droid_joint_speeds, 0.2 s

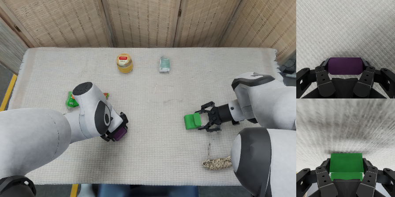R joints 6 35 -23 -121 63 106 -25, 475 -232 24, -9 78 -62, -99 -12 0, 59. L joints 1 16 -11 -141 -23 144 97, 409 134 29, -24 -24 -94, -74 67 2, 59. Camera 228 -7 866, 39 2 -92, 2 -100 -1

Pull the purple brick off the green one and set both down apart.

[0.01, -0.01, -0.01, -0.01, 0.02, 0.01, -0.01, 0.77, -0.02, 0.00, 0.02, 0.01, -0.01, -0.01, 0.01, 0.78]
